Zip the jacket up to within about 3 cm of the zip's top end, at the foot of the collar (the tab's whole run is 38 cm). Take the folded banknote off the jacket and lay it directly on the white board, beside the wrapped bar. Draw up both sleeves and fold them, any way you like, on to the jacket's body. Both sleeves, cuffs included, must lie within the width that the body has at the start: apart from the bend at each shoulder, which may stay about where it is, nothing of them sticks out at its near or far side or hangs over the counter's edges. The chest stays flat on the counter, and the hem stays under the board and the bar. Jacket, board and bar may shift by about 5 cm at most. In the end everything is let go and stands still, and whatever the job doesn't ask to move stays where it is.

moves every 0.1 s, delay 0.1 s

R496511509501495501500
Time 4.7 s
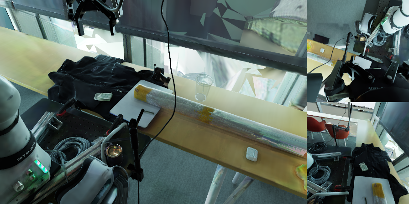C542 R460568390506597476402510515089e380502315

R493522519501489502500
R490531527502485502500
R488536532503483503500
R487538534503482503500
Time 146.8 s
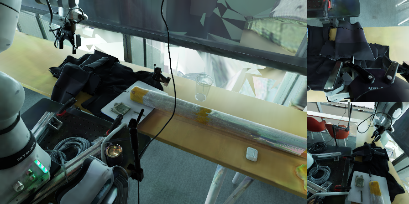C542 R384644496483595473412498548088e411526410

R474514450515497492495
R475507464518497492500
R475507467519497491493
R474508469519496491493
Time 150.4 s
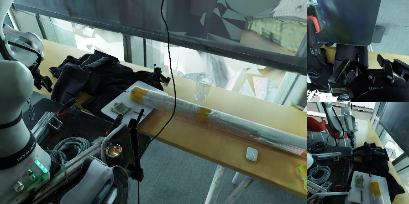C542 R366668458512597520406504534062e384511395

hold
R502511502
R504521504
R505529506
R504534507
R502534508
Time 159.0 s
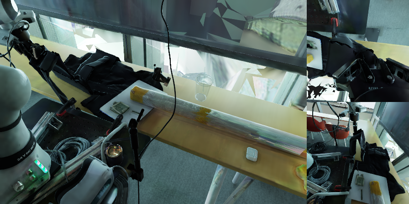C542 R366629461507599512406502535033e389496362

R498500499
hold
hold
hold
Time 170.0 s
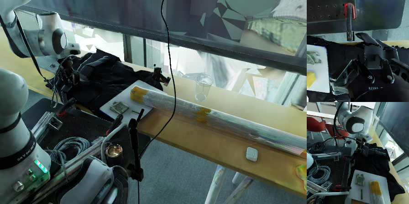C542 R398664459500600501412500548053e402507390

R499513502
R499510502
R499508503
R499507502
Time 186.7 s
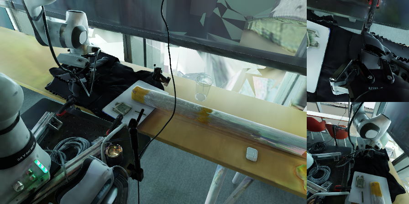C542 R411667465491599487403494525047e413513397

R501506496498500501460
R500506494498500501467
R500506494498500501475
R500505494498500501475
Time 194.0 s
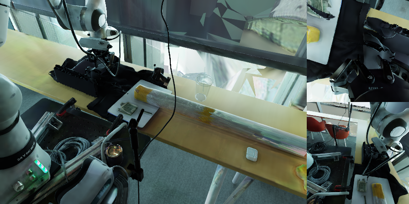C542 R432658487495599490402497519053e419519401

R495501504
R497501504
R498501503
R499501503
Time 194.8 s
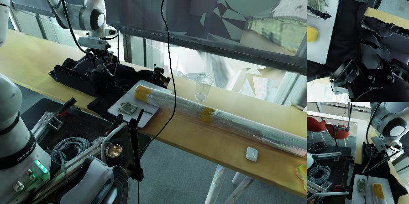C542 R430655489494600492402496520053e417517399

R489431497509507494511
R480431488512511492522
R474435481514513490513
R472438478516514490524
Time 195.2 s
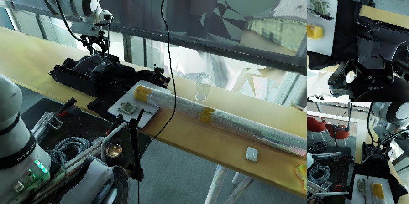C542 R426635492500600504404499529073e411508389

R473440476517515489516
R484458478512510491512
R494476481506506493507
R502491486502503496500
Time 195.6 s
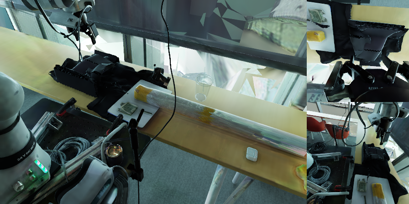C542 R418620488508598517408501540089e402500376

R506500492
R507503496
R507502498
R506501499
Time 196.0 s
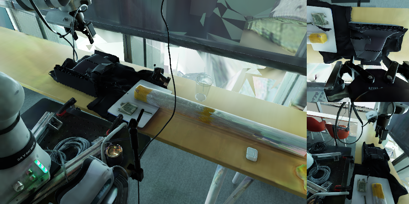C542 R418620487510598518409502542089e401499373

R504500500
R502500500
hold
hold
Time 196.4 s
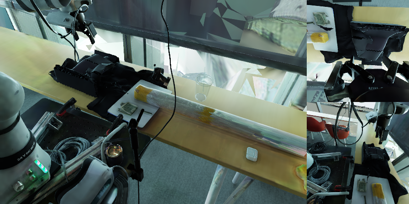C542 R419620486511598518409503541089e401499373

hold
R505514499498497501490
R509528499495494503490
R511535499494493503491
R513544501492491505490
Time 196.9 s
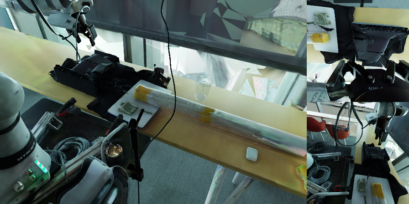C542 R421625485510598515408504539078e402500376

R513548504492490506490
R511544508493491506490
R511545509492491507487
R511546510492491507490
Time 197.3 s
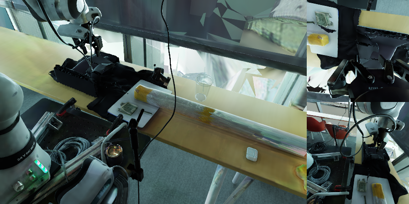C542 R425636483507599508405504532068e407503382

R509543509492491507492
R509543508492492507493
R507541507492492506493
R506537507493493506493
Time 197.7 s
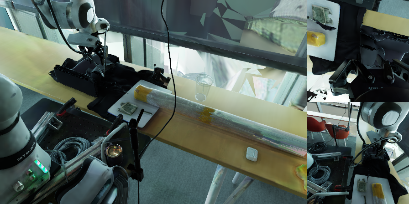C542 R429649483502600502403501524052e413510391

R503532506495495504500
R501527506496497503500
R499522505497498503500
R499515506498498502500
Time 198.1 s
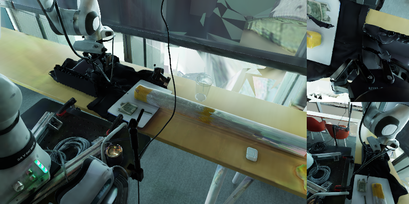C542 R430657483499600498402500522051e416514396

R499513506499498501500
R500512506
R500513506
R500514506
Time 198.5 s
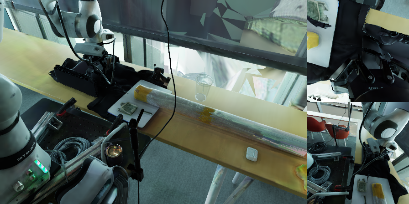C542 R430660483499600497402499522051e417516398

R500515507
R500514507
R499511507
R499508507
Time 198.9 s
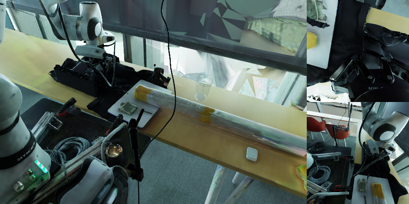C542 R430663482498600497402499521051e418517399

R499506507
R499505507
R499504507
R499504506
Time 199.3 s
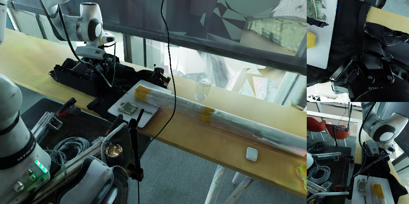C542 R430663483498600498402499521051e418518400

R500503504
R500502502
hold
hold
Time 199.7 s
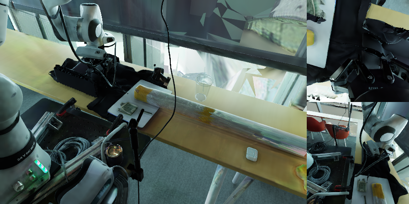C542 R430664485498600498402499520051e418519401

R500499498
R499499498
R499499498
R499499498
R499499498
R499499498
R499498498
R499498499
R499498499
R499498499
R499498499500500501460
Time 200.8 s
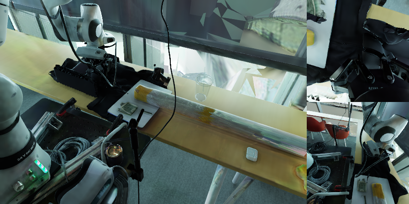C542 R430665484498600497402499520051e418519401

R499498499500500501460
R499498499500500501460
R500498500500500500460
R502498499500500500469
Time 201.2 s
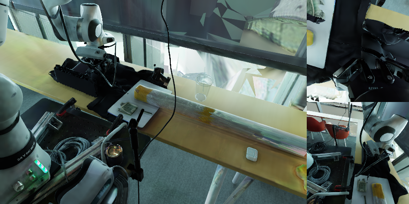C542 R429664485498600497402498520024e418519401

R503499499500500500476
R503499499500500500476
R503499498500500500476
R503500498
R502500498
R502500498
R502500498
R502500498
R502500498
R502500498
R502500498
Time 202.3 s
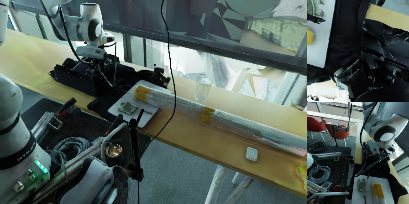C542 R429664485498600497402498520024e418519401

R502500498
R502500498
R501500498
hold
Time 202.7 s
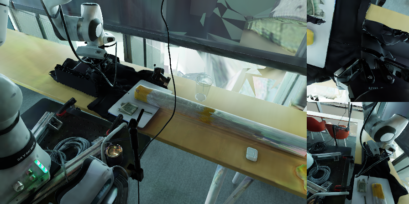C542 R430664485498600497402498520024e418519401

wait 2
R500490499
R500480500
R500470500
R499463500
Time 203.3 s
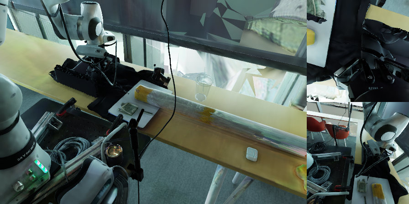C542 R430661485498600497402498520024e418517399

R499457499
R498453498
R498449497
R497446497
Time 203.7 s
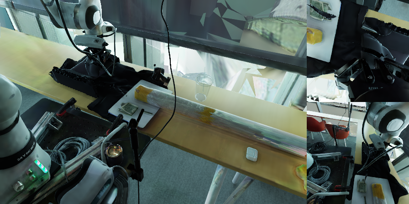C542 R430648485498600497402498520024e415512393

R498461497
R498477498
R498492499
hold
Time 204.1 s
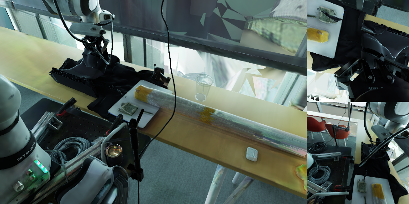C542 R430637484498600497402499520024e412507388

R499503501
R499502503
R500501504
R500501504
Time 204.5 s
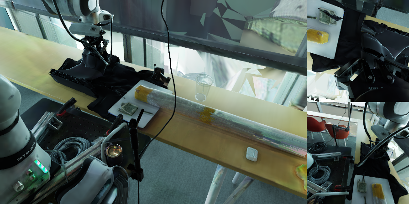C542 R430638483498600497402499520024e412507387

R500501504
R500501504
R499501504
R499501504
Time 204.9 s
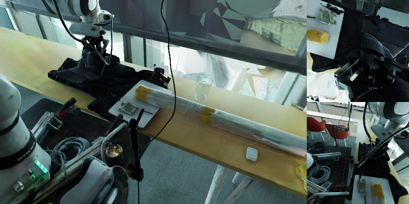C542 R430638483498600497402499520024e412507387

R499501504
R499501504
R499500505
R499500505
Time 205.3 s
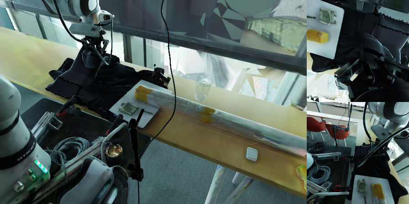C542 R430638483498600496402499520024e412507388

R499500505
R499500504
R499500503
R499500502
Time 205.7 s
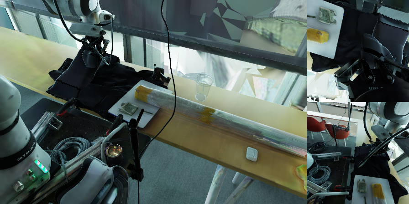C542 R430638484498600497402498520024e412507388

R498500501
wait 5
R501508502
R503516504
R504524506499500500490
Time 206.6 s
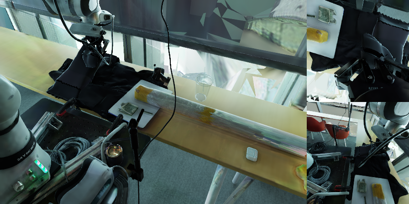C542 R430639484498600497402498520024e413508389

R505529507
R506530508498500500490
R506529508
R506527507
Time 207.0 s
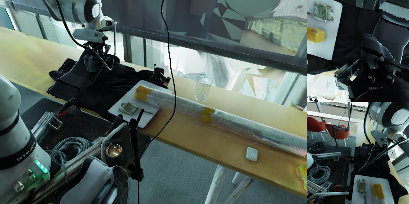C542 R431646485497600496402497519024e415511393

R505525505498501499490
R504517504
R504516503
R504514503
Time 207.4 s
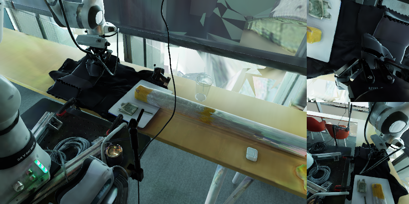C542 R431653486496600495402497519024e418515397

R503514502
R503511501
R503510501
R503509501499501499490
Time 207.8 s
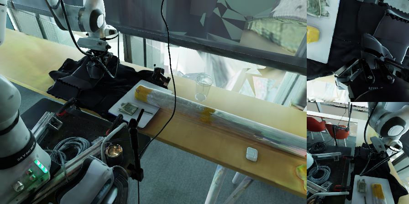C542 R431657487495600495402496519024e419517399

R503510501
R503511501
R503510501
R503508500
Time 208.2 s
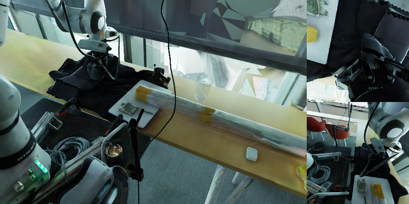C542 R431658487495600495402496520024e420518400

R502506500
R502504499
R502503499
R502503499
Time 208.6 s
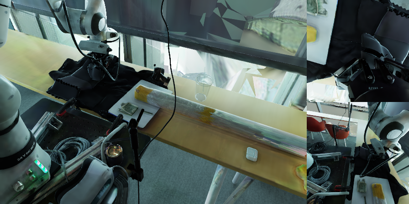C542 R432660487495600495402496520024e420519400

R502502499
R502502499
R502502499
R502501499
R502500498
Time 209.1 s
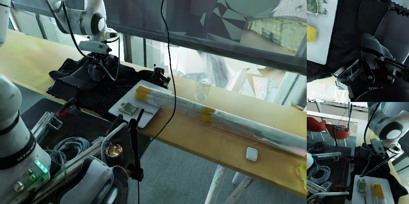C542 R432660487496600495402497520024e419519401

R501500498
R501500498
R501500498
R501499498
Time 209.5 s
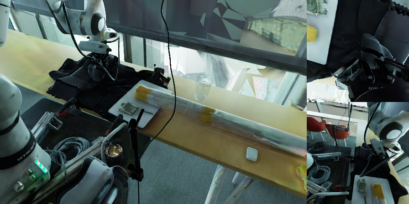C542 R432660487496600494402497520024e419519401

R501499498
R501499498
R501499498499500500525
R501499498499500500525
R501499498499500500525
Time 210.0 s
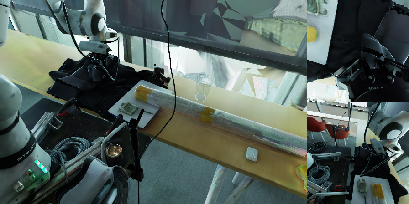C542 R432660487496600494402498520031e419519401

R500499499500499500518
R498499500500499500510
R496499501
R496499501
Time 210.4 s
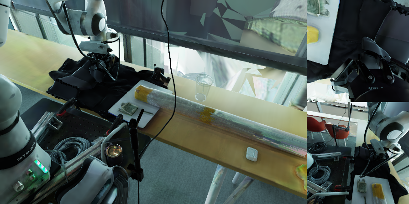C542 R433660487497600494402498520049e419519401

R496499501
R497499500
R498499500
hold
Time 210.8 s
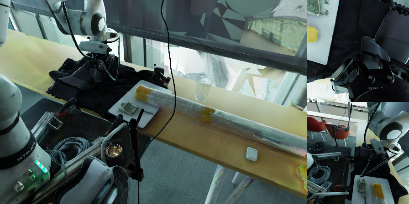C542 R432660487497600494402498520049e419519401

hold
hold
R500485501
R501472501
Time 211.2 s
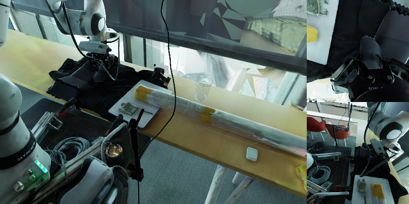C542 R432660487497600494402498520049e419519400

R500459502
R499450502
R489445502505504499513
R479443502510507497513
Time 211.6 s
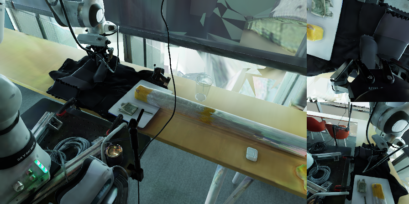C542 R432648489499600495402500519051e416514396

R469442499513510496524
R463441497516511495516
R460440496517512494527
R460440495518512493520
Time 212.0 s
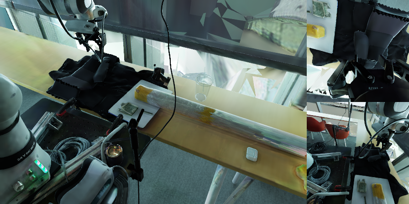C542 R423631492504600508404502527077e409506386

R472457493513509495511
R486475492509506497500
R497491493505503498500
R504500496503502499500
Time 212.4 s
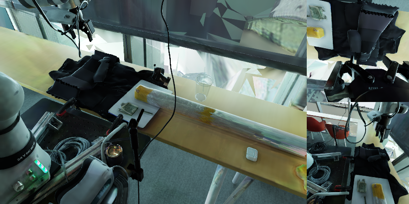C542 R415619491509598516406503534089e402500377

R504503499503502500500
R504503501503502500500
R504502501
R503500500
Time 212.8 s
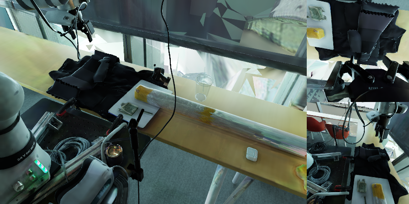C542 R415620490509598518406503535089e401500376

hold
hold
hold
hold
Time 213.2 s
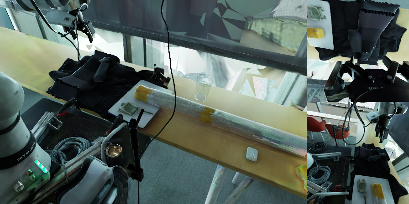C542 R416620491510598519407502536089e401500376

hold
hold
hold
hold
hold
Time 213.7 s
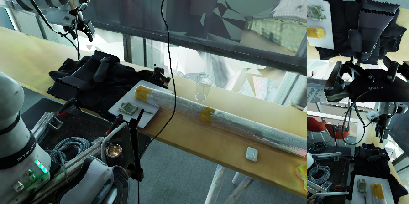C542 R416620490510598519407502536089e401499375

hold
hold
hold
hold
